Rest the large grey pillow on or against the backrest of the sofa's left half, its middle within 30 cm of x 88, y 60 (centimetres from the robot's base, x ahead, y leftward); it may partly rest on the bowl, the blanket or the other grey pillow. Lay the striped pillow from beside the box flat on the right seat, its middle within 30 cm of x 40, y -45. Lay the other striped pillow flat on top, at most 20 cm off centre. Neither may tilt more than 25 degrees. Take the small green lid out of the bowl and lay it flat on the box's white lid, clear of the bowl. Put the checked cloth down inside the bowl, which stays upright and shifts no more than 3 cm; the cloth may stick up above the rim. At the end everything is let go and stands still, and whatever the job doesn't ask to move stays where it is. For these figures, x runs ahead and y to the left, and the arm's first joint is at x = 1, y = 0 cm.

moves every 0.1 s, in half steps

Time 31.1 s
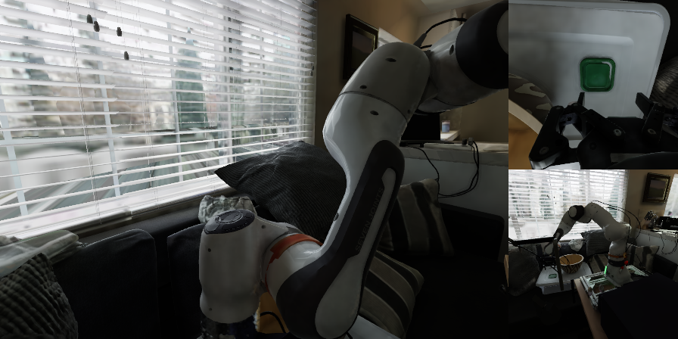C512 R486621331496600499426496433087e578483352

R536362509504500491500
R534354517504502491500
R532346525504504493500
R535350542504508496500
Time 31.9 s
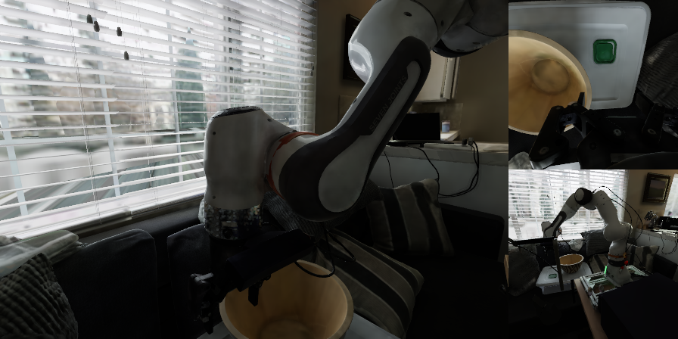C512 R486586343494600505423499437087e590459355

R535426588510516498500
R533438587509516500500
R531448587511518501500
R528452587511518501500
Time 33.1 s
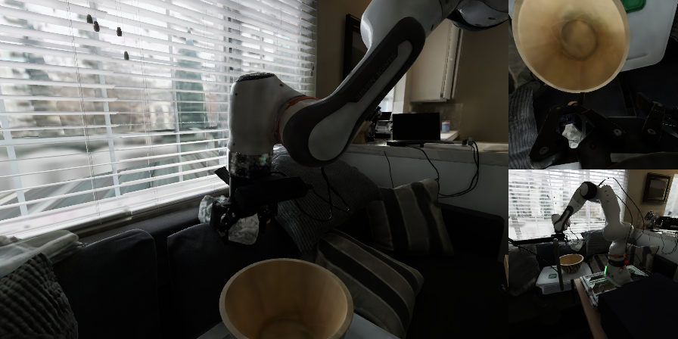C512 R491569382490597522412502453087e600449359

R510456583512514508500
R510462570510512507500e518482491
R509462571510512507500
R509460571512512508500
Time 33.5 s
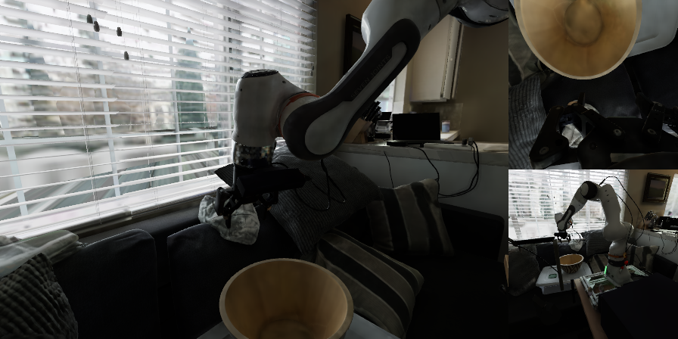C512 R492565395489595528409501458087e602448360

R509456578512514508500
R508460562510512507500
R506458565510512507500
R503458571512512508500
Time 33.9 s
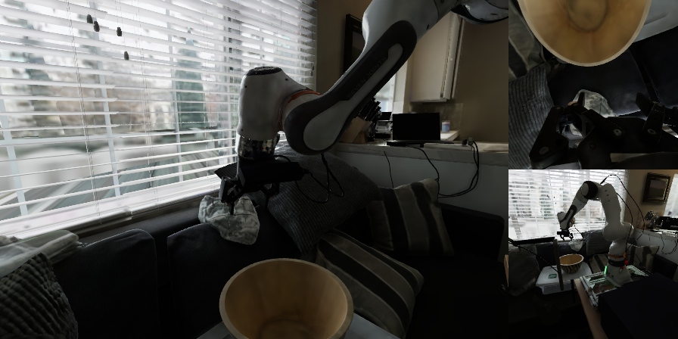C512 R493561405488594533407500464087e603447361

R501454583513514509500
R500460569510512507500
R498458572510512507500
R495456578512512508500
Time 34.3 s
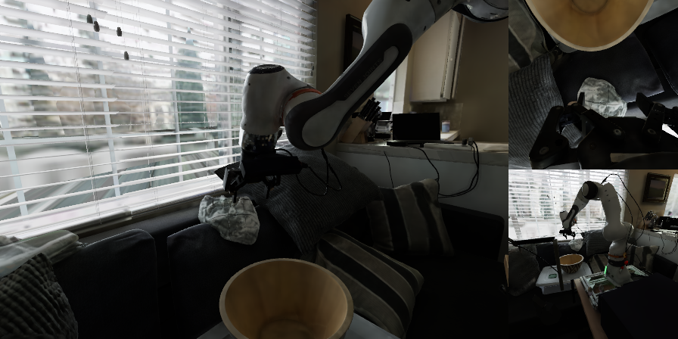C512 R494557417487592538405499469087e604446362

R494454589513514509500
R495460573510512507500
R492466576510512507500
R486470582510512507500
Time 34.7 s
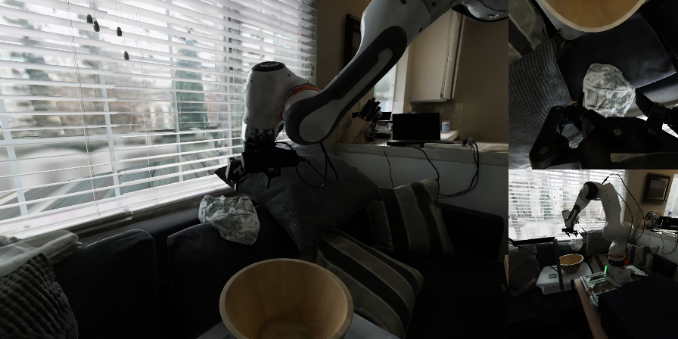C512 R495552428487589543403498475087e605447364

R482474591512512508500
R472492598510510507500
R464508600510508507500
R458520595508508506500
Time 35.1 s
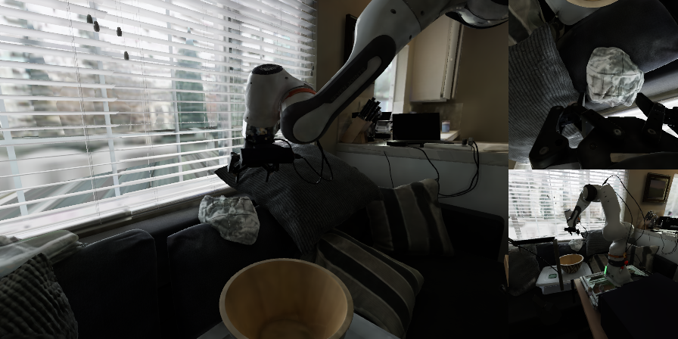C512 R495551441487587548402496479087e603449367

R453528582507504504500
R451530567
R452526552
R456520543
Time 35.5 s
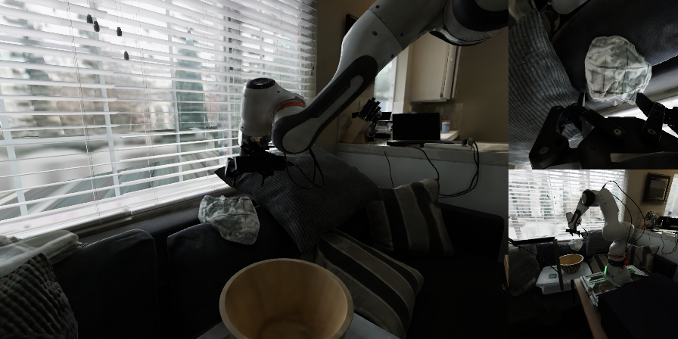C512 R491557449487586549402496482087e598456371

R462512537
R466508532
R468504529
R472504526
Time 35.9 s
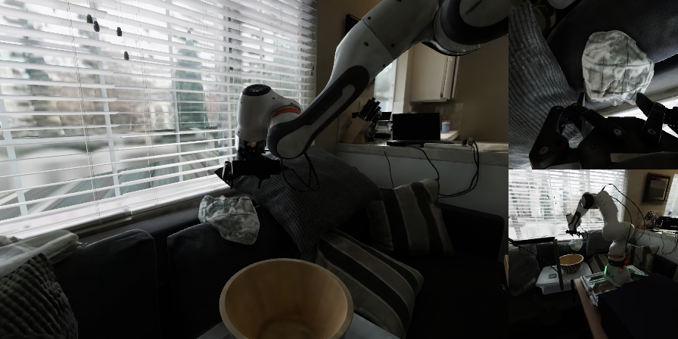C512 R489559453487586550402496482087e595460373

R472504524
R473504523
R475502519
R478498514
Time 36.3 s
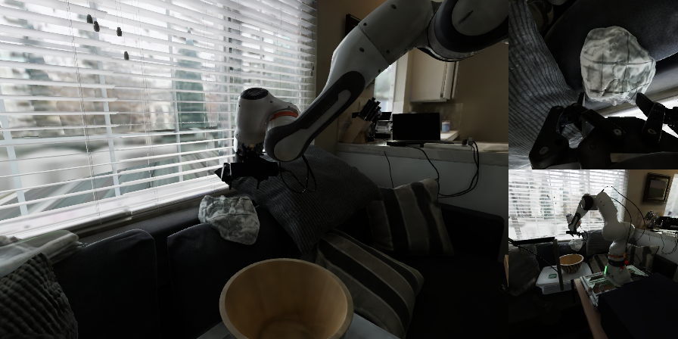C512 R488561455487585550402496482087e594462374

R479496510
R483494507
R483494507
R484494505
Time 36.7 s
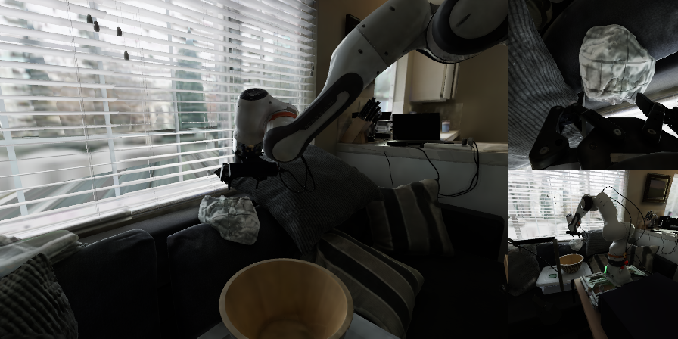C512 R487561456487585551402496481087e594463374

R487496505
R492498503
hold
hold
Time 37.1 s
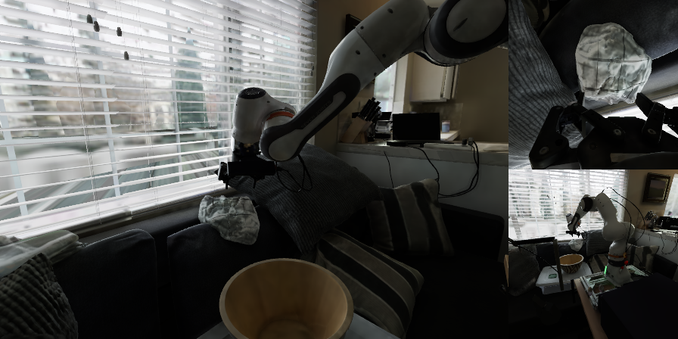C512 R485560456485585550402495480087e593464375

R504500500
R505500498
R505498498
R504498497
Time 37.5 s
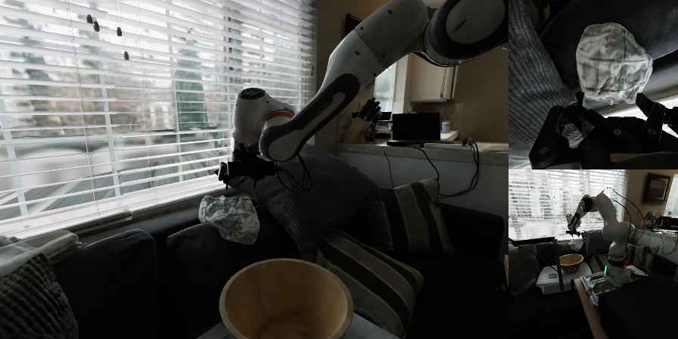C512 R485560457486585550402495480087e593464375

R504498497
R502498496
R502498496
hold
hold
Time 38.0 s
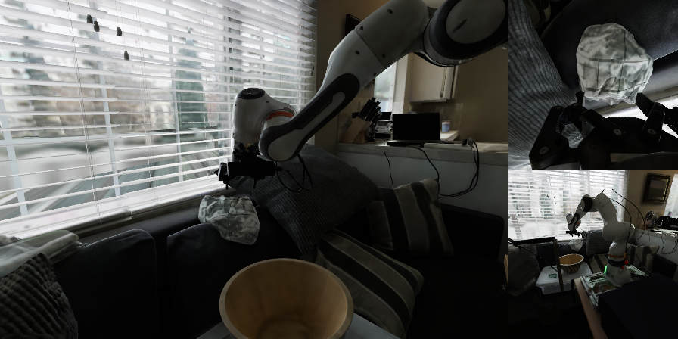C512 R485560456486585550402496480087e593465375

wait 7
R491518518492502498500
R480540537486502497500
R471552550483500498500
R461574557482496500500
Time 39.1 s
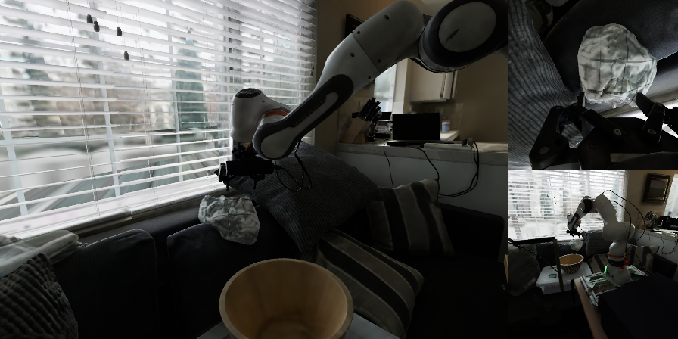C512 R485562458489588546402497483087e592467376

R458588557484496501500
R462594546488496501500
R468592533493498501500
R473566523
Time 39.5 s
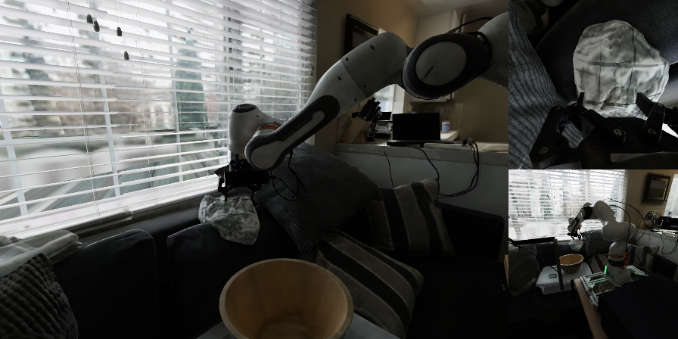C512 R483575464490591540402497482087e589480383

R477558515
R480550513
R486546511
R488538512
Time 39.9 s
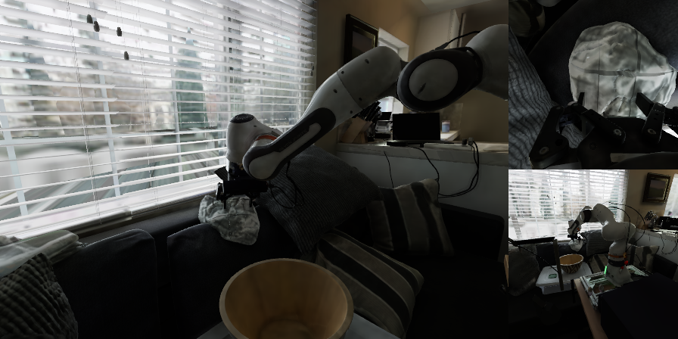C512 R482581464490591540402498482087e587486383

R488534512
R488534510
R491538509
R491542509
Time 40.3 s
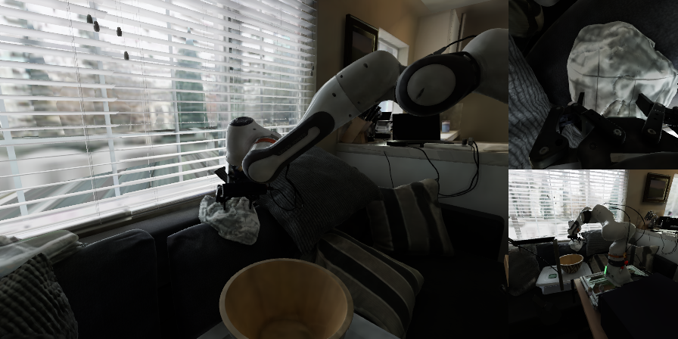C512 R481583464490591540402498482087e587488384

R491544509
R490542511
R488538510
R488532512499498506500
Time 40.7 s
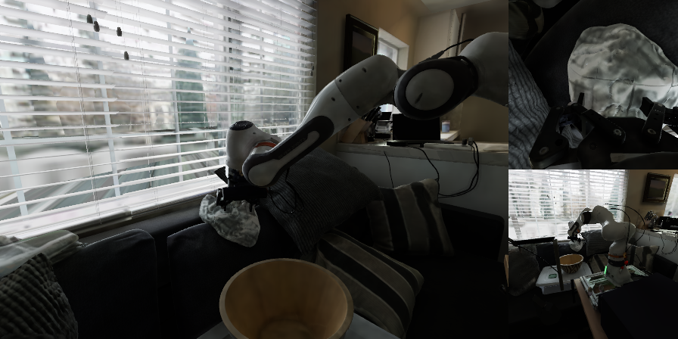C512 R482586464491591539402498482087e586490384

R489528513499498506500
R489526513499498506500
R489526513499498506500
R488526512499498506500
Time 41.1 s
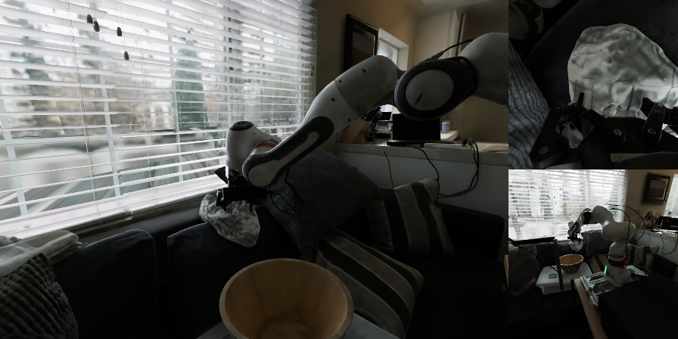C512 R482586464491591539402498482087e586490384

R488526512499498506500
R488524510499498506500
R489520508499498506500
R489520504
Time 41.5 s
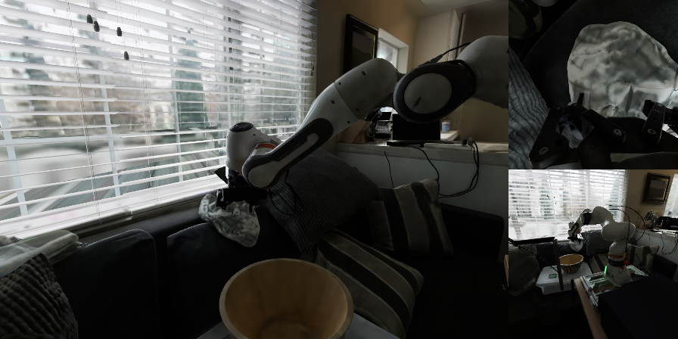C512 R481587465491591539402498482087e586491384

R491520505
R491520505500498504460
R492520503500498504460
R492520503500498504460
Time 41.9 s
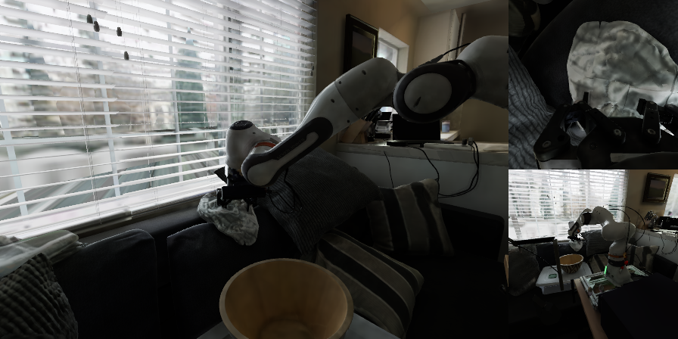C512 R480585466490591540402496482069e586492385

R498532499498498504460
R504540497497498501460
R504530502499498502460
R505514503500500500460
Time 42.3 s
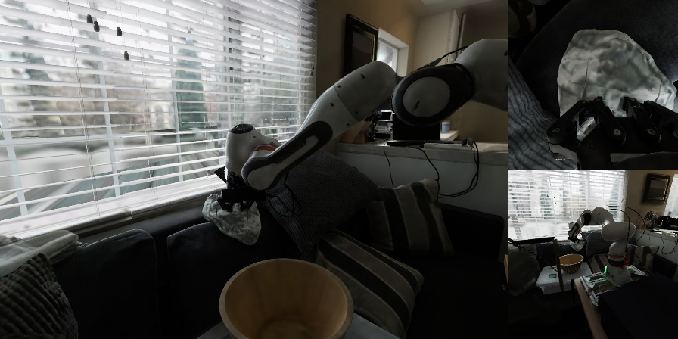C512 R479588465488591540402495481030e586493385

R507512504498500499467
R507512504498500499472
R507512504498500499472
R507512504498500499473
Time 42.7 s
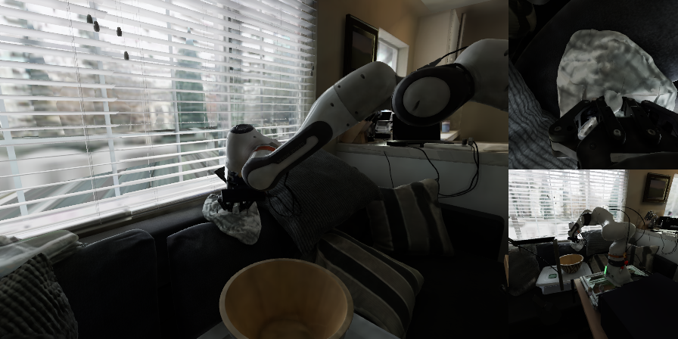C512 R479588465488591539402495481027e586493385

R507512504
R507512504
R507512504
R507512504
R507512504
R507512504
R507512504
R507512504
R507512504
R507512504
R507512504
R507512504
R508480502
R510450498
R511418496
R512390493
R516370486
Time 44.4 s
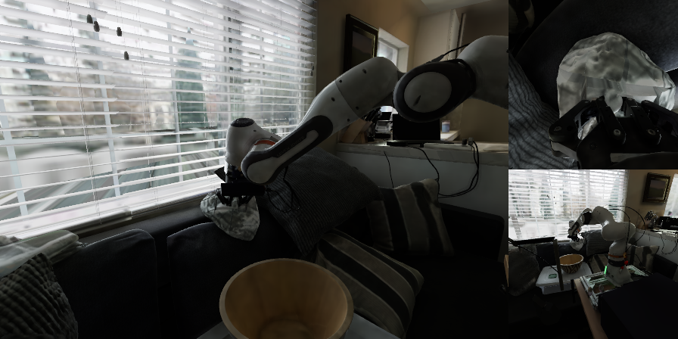C512 R478581467486590540402493481027e587490385

R522364478498500495490
R527364473496500494490
R530368470496500494490
R533404474495500491490
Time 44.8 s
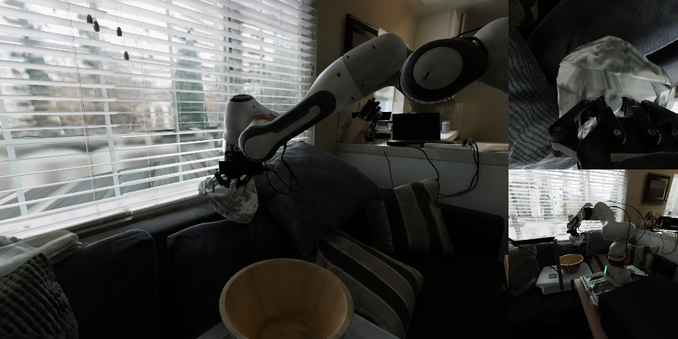C512 R477564466485590541402493481027e589482383

R532436476495500491490
R530464479496500494490
R527478482496500494490
R526480484496500494490
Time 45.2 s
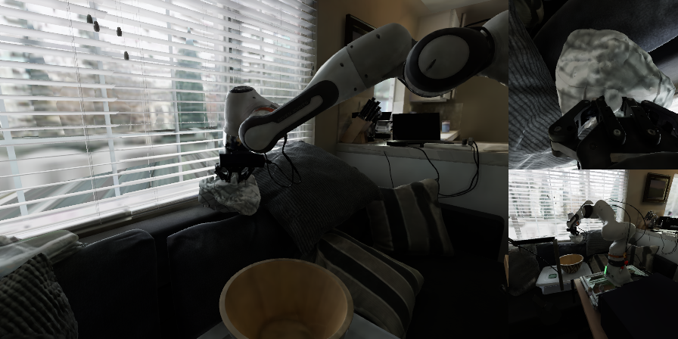C512 R479561465487591540402494481027e590478383

R522478486
R517480488
R511488492
R507496495
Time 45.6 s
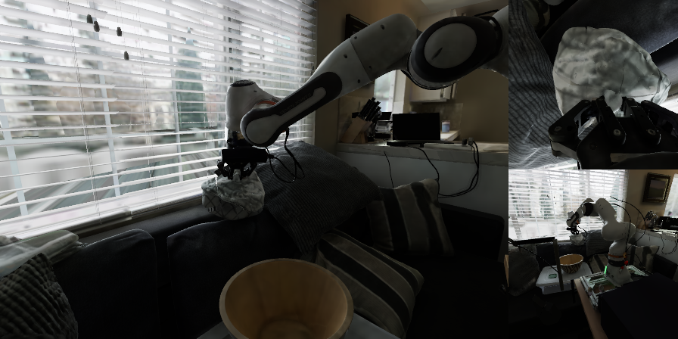C512 R481557463489591539402496481027e591474382

R503504499
R499506502
R496506504
R494502504
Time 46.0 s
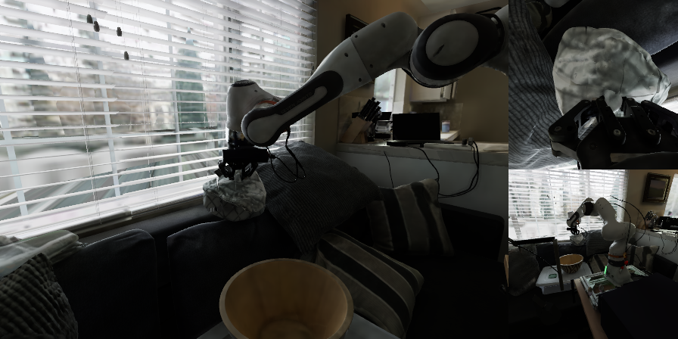C512 R482558463489592538402496481027e591473382

R494502504
R494502504
R494502504
R494502504
R494502504
R494502504
R494502504
R494502504
R494500504
R494500504
R494500504
R494500504
R496500503
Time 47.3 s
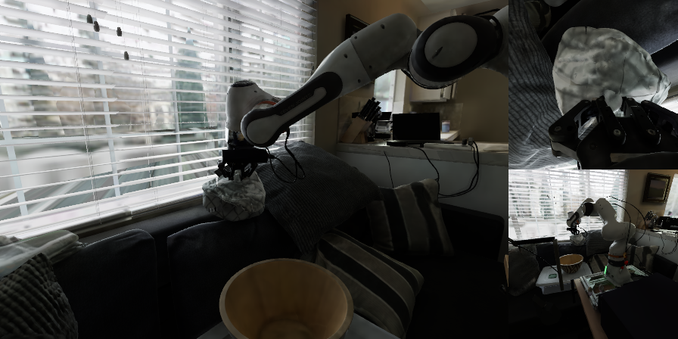C512 R481558463489592539402496481027e591474382

hold
hold
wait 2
R513462473
R528424447
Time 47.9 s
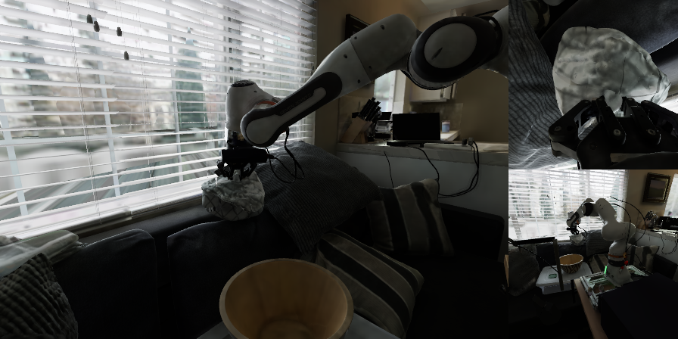C512 R480557463488591539402495481027e592473381

R546402416498500499490
R566392390496500496490
R581420377489500490490
R589454374486502488490
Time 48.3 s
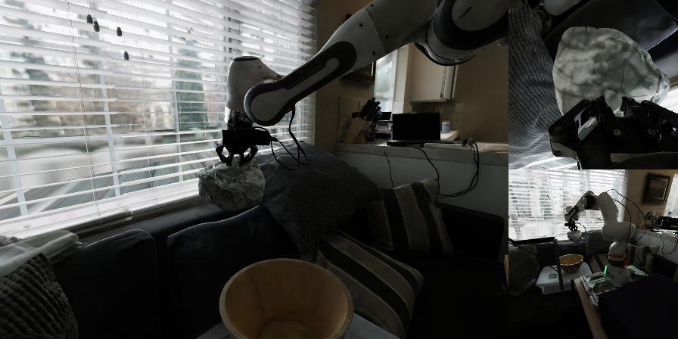C512 R482543451485592537403493478027e597461376

R592482380483502485490
R590502386481502484490
R589512388479502483490
R586514389479500483490
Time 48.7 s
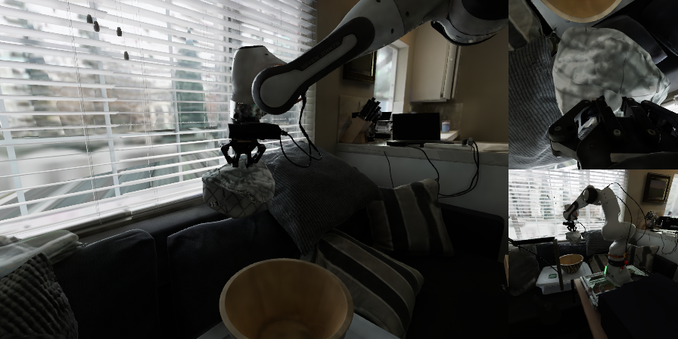C512 R488543436489595528403495477027e602452372

R575510410483500485490
R575508412483498485490
R575508410481496484490
R578508400479496483490
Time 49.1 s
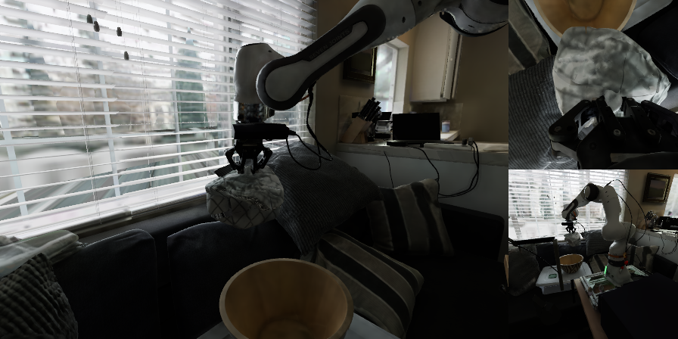C512 R493546424493598519403497476027e605449370

R572504417485496486490
R573504415485496486490
R576508413483496485490
R579510403481496484490
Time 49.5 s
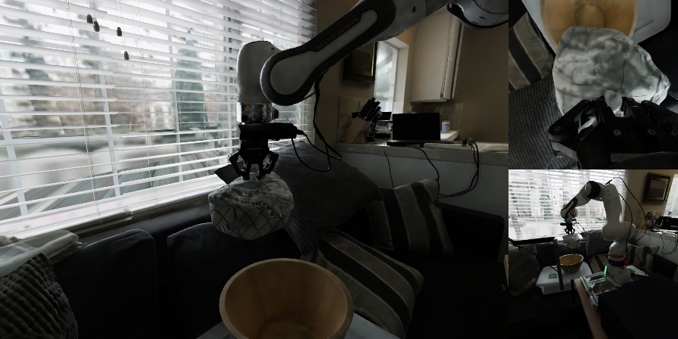C512 R496547414496599512404499474027e607446368

R573506420485498486490
R573512420486498484490
R576520419486496484490
R574526418483496485490
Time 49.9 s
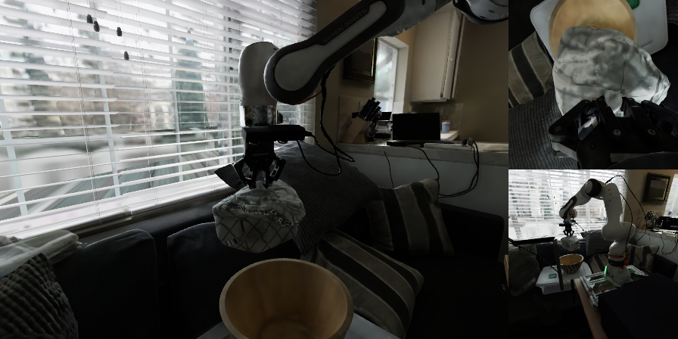C512 R501551401500600503404501471027e608444366

R572542422485496486490
R571552428487498487490
R566552439488498488490
R557564452491498491490
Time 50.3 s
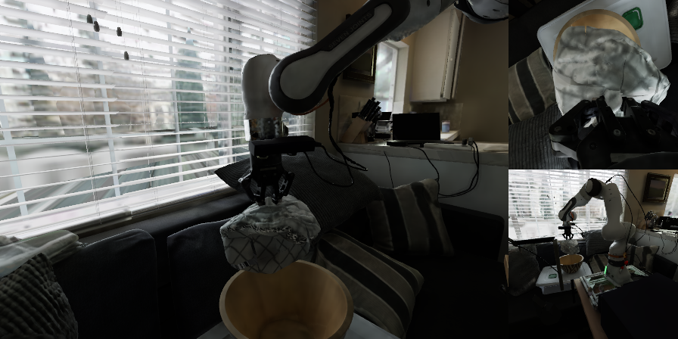C512 R507559391505600495405504469027e608444365

R547576463494500495490
R539588470
R535598475
R530602479
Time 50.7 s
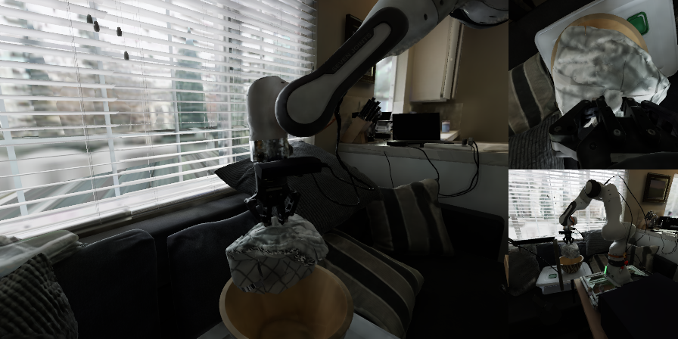C512 R510571387506600493405503468027e606446366

R526598484
R524580487
R524568492
R522558495504500496490
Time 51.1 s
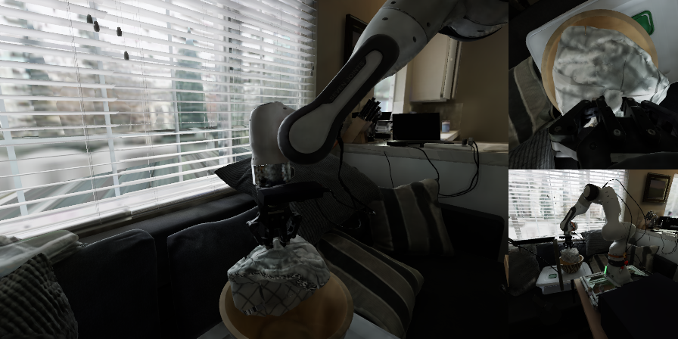C512 R510583385506599490405502469027e602451369

R523552498506500496490
R522546500507500495490
R524540501507500495490
R523532503509500495490
